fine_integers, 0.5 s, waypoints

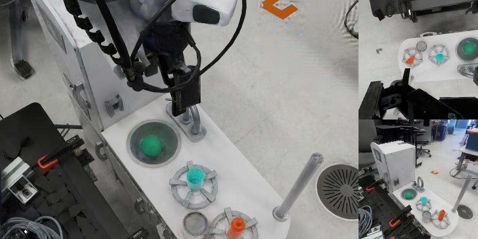R 479 -31 583, -10 -9 -99, 8 99 -10, 88. Camera 290 -349 1124, 29 43 -86, 83 -56 0
47883,-3051,58349,-1316,-30351,1501,8780

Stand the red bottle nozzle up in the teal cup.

58808,-9923,39684,620,-30770,306,8780
